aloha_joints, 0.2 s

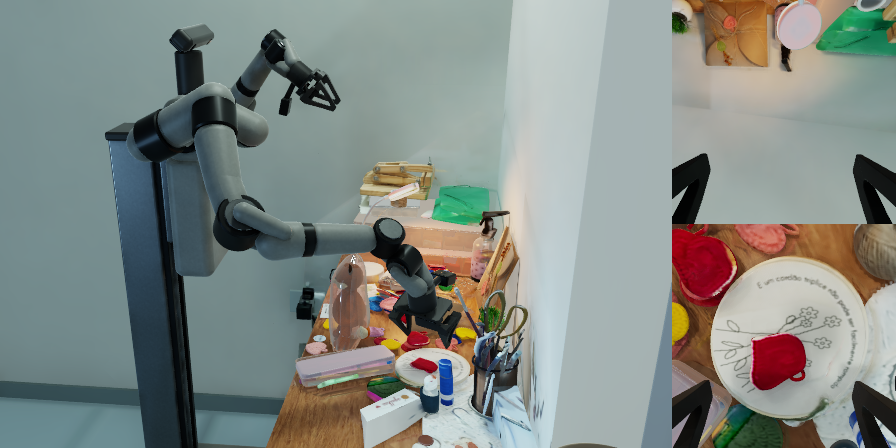R joints -27 39 -31 -92 -10 48 -60, 519 -218 92, 15 26 -95, 86 -50 0, 89. L joints 34 72 114 -141 26 -69 -92, 276 246 490, 77 -1 -63, 2 100 1, 90. Camera 452 -1473 794, -9 93 -34, 100 10 0
[0.590, 1.254, 1.982, -2.462, 0.449, -1.198, -1.597, 0.99, -0.463, 0.677, -0.548, -1.612, -0.182, 0.830, -1.040, 0.99]

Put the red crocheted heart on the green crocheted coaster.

[0.590, 1.254, 1.982, -2.462, 0.449, -1.198, -1.597, 0.99, -0.459, 0.662, -0.549, -1.601, -0.185, 0.836, -1.037, 0.99]
